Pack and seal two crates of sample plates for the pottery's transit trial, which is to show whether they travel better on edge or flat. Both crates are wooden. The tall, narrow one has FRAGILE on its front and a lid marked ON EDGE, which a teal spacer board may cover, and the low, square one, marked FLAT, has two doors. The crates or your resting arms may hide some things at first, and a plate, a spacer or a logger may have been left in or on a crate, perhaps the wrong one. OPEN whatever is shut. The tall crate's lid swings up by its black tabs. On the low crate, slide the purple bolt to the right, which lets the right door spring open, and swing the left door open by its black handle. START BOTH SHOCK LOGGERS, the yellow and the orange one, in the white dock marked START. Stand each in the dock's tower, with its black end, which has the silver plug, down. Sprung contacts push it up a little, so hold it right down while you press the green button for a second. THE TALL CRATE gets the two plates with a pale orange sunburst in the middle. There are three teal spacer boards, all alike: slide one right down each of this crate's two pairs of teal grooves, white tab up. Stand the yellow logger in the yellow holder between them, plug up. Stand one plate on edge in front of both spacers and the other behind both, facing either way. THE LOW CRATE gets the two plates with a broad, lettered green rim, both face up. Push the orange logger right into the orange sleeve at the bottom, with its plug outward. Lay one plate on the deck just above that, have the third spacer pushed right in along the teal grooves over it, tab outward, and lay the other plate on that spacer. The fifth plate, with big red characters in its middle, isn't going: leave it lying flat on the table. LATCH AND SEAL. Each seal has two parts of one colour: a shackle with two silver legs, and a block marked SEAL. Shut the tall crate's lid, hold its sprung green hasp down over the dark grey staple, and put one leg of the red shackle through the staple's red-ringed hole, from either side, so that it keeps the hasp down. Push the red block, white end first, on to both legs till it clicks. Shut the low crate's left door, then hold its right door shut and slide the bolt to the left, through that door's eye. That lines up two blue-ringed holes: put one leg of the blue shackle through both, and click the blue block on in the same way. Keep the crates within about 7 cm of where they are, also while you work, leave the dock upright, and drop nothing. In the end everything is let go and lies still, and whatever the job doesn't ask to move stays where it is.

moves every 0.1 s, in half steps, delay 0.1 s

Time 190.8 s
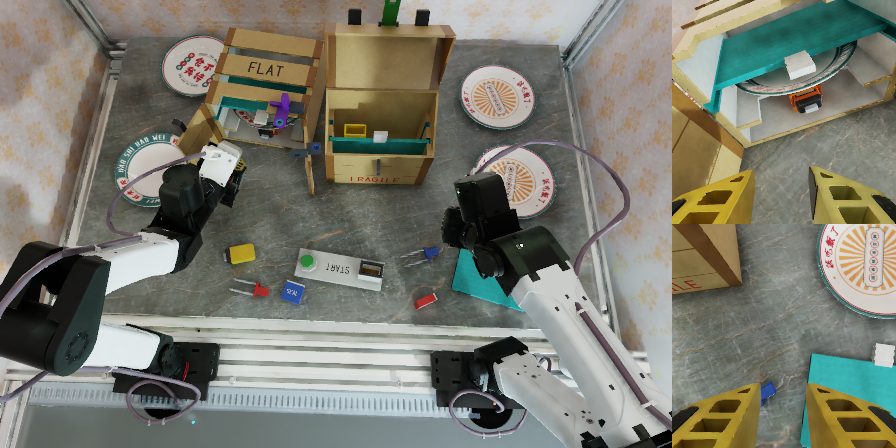C571 R558679312506587549598502483027 L445688350521542588589529464033

L449510437491524550500
L447512438491524550500
L444512441491524550495
L443512443492524549495
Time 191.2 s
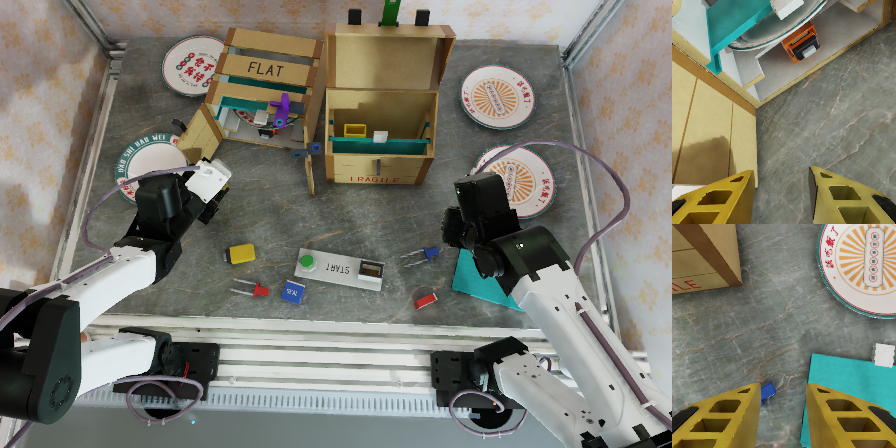C571 R558679312506587549598502483027 L436691342519555581575545452032

L444500457496524549500
L444490469499524548500
L444488473501524549500
L442482479502524550500
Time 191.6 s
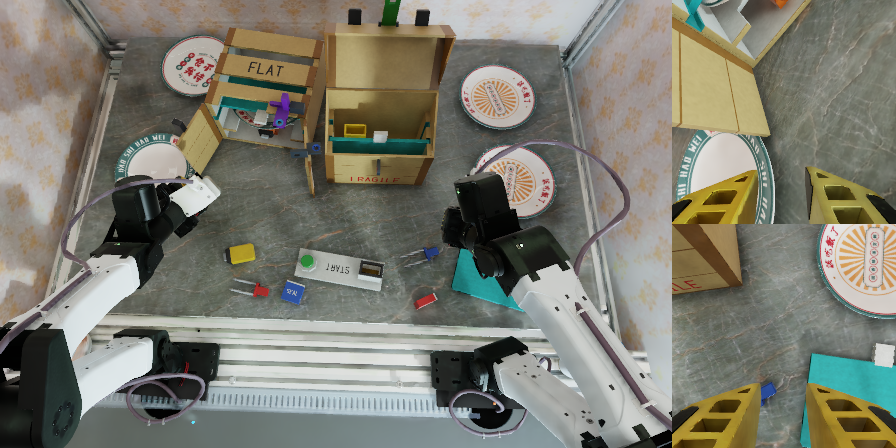C571 R558679312506587549598502483027 L426695335514565575558555441028

L438478486504522551500
L434476493503520553500
L437484497500518551500
L443488498500516547500
